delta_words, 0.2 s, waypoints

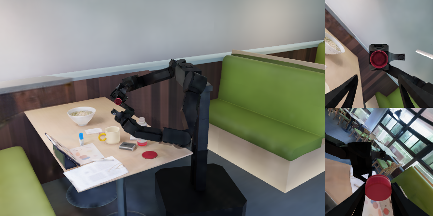R -275 589 1741, 8 4 -100, -76 -65 -9, 40. L -248 613 1674, -39 -31 87, 64 -77 2, 66. Base. Camera 879, 0 34 94, 100 0 0

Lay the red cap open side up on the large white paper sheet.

R right 0 tipaway 0 close 14 L down 1 tipaway 0 open 2 B509500488
